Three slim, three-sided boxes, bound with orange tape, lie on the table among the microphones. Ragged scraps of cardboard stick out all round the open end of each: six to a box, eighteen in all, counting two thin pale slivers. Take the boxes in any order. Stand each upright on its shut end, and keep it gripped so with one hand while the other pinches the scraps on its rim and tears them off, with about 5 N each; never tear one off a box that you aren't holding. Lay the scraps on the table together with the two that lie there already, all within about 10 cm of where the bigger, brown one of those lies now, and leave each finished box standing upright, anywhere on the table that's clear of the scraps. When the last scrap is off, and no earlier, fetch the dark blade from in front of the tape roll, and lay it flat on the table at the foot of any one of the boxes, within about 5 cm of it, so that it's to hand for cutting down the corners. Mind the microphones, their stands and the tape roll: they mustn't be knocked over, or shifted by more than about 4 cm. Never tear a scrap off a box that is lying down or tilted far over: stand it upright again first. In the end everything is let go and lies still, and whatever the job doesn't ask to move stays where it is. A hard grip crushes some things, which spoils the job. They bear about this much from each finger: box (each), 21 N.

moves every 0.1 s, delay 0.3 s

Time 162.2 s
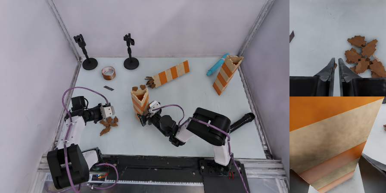C558 R489718364435504576576500565073 L440722362559564549528541413004

R505513499497500495500 L503512492496500498496
R505513499497500495500 L503511491495500497496
R505513499497500495500 L504512489494500497496
R505513499497500495500 L504512489494500497496
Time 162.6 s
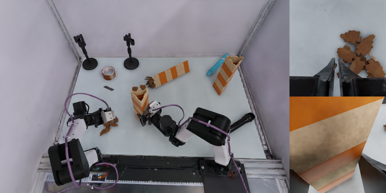C558 R489718364435504576576500565073 L439729361558564550528541413004

R505513499497500495500 L504511489495500497496
R505513499497500495500 L503508491496500497496
R505513499497500495500 L503504494497500498496
R505513499497500495500 L502501497
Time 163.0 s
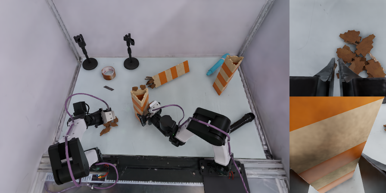C558 R489718364435504576576500565073 L439731360559565548528540413004

R505513499497500495500 L503500497
R505513499497500495500 L502500498
R505513499497500495500 L502499499
R505513499497500495500
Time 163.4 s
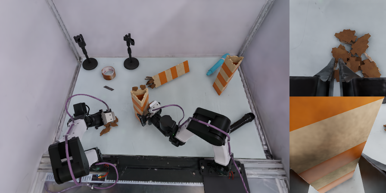C558 R489718364435504576576500565073 L439732359559565547529537412004

R505513499497500495500
R505513499497500495500
R505513499497500495500 L500498501
R505513499497500495500 L499498502
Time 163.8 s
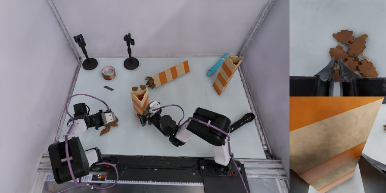C558 R489718364435504576576500565073 L440732358560566546529536411004

R505513499497500495500 L499499502
R505513499497500495500 L499498502
R505513499497500495500 L499498502
R505513499497500495500 L499498502501500500522
R505513499497500495500 L499498502501500500522
R504513499497500495500 L500498502501500500520
R505513499497500495500 L500499502
R505513499497500495500 L500499502
R505513499497500495500 L499499502
